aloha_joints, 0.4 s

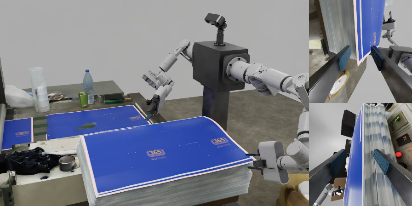R joints -50 82 23 -109 -2 55 116, 453 45 251, 70 65 -29, 0 -40 -91, 60. L joints -139 -1 -6 50 19 108 45, 184 617 216, 9 -90 -44, 0 -44 90, 44. Camera 985 1615 924, -32 -88 -34, -94 34 0
[-2.427, -0.023, -0.105, 0.872, 0.330, 1.880, 0.792, 0.47, -0.870, 1.433, 0.405, -1.911, -0.040, 0.955, 2.030, 0.64]

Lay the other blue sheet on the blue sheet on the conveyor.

[-2.422, -0.003, -0.075, 0.986, 0.306, 1.782, 0.791, 0.47, -0.870, 1.433, 0.405, -1.911, -0.040, 0.955, 2.030, 0.64]
